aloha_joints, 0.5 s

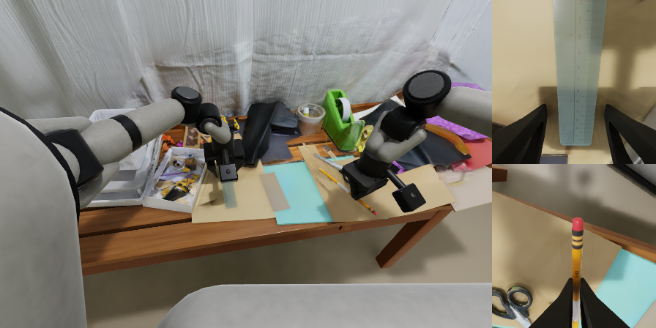R joints -44 58 -45 -110 -67 -81 -47, 408 -203 71, -1 1 -100, -47 88 1, 6. L joints -48 27 -49 -72 -48 -50 -72, 534 114 13, 0 0 -100, -18 98 0, 50. Torso joints 240. Base. Camera 65 59 527, 70 0 -72, -1 -100 0
[-0.836, 0.477, -0.851, -1.251, -0.836, -0.875, -1.255, 0.55, -0.765, 1.016, -0.788, -1.914, -1.170, -1.411, -0.812, 0.07, 0.240, 0.000, 0.000, 0.000]

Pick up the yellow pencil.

[-0.836, 0.474, -0.848, -1.247, -0.841, -0.884, -1.253, 0.20, -0.765, 1.016, -0.788, -1.914, -1.170, -1.411, -0.812, 0.00, 0.240, 0.000, 0.000, 0.000]
